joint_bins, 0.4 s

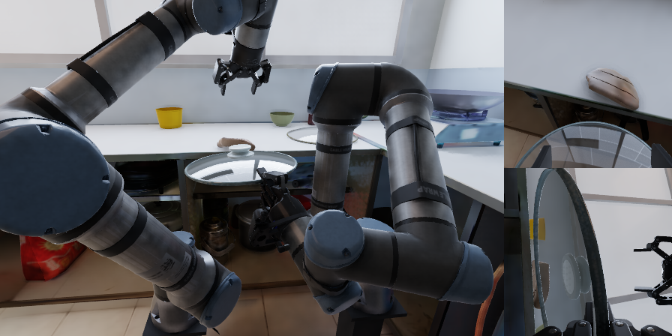R joints 67 -90 -121 -176 52 108, 20 43 704, 88 31 37, -35 -12 93, 12. L joints -136 -58 -89 -101 124 -54, 203 90 882, 62 16 -76, 25 -97 0, 88. Camera -554 122 935, 93 -9 -35, -10 -100 0

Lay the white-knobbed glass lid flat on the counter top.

125 138 133 104 124 134 0 128 128 128 128 128 128 255
